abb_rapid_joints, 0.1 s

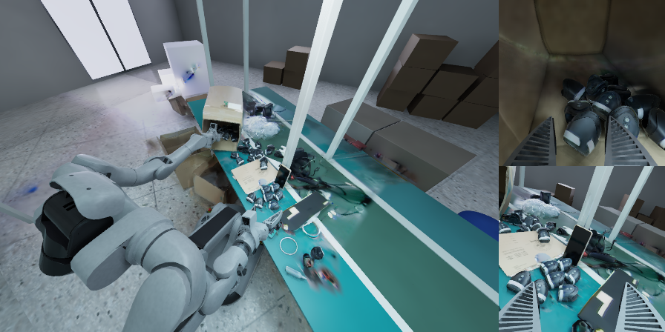R joints -156 5 4 -166 -21 -23 16, 356 -255 186, 92 1 -40, 14 -94 31, 119. L joints 48 12 11 -60 -24 35 33, 818 407 86, 76 43 -49, 41 -90 -15, 74. Camera -2 -358 871, 59 33 -73, 50 -87 1
T_ROB_R: MoveAbsJ [-156.3,5.2,4.4,-166.3,-21.4,-23.3,16.3], vmax, fine, tool0;
T_ROB_R: g_MoveTo 118.7;
T_ROB_L: MoveAbsJ [48.2,12.1,10.9,-60.4,-24.1,34.6,32.8], vmax, fine, tool0;
T_ROB_L: g_MoveTo 74.4;

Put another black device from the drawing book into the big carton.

T_ROB_L: MoveAbsJ [51.3,12.1,10.0,-66.9,-25.1,38.3,35.1], vmax, fine, tool0;
T_ROB_L: g_MoveTo 76.2;
